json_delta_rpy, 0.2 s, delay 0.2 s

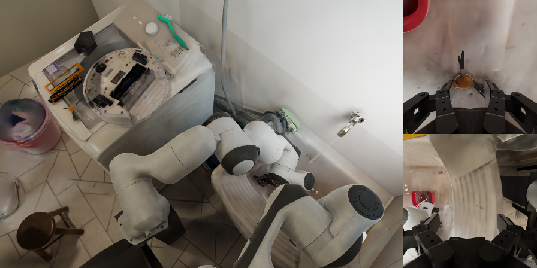R 327 -205 494, -2 -1 -100, -100 -3 2, 85. L 526 14 42, -5 46 -89, -96 22 17, 45. Camera 28 -81 1300, 30 35 -89, 76 -65 0

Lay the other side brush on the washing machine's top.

{"left": {"position": {"x": -0.4, "y": -0.3, "z": 0.1}, "rotation": {"roll": 0.0, "pitch": 0.0, "yaw": -0.3}}}
